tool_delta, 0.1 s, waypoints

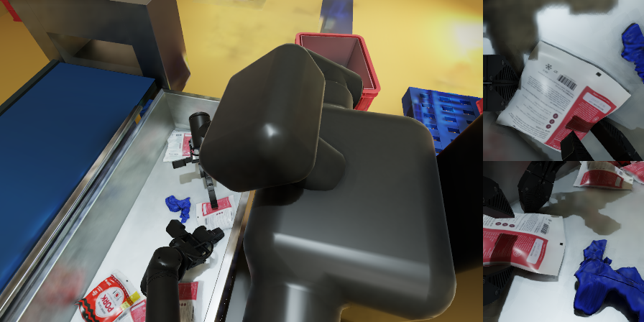R -112 957 451, 19 67 -72, -18 75 64, 62. L -82 974 331, 37 83 41, 55 -56 62, 0. Camera 995, 0 82 57, 100 0 0

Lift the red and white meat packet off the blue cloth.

R497494506503500501497 L500500500500500500500
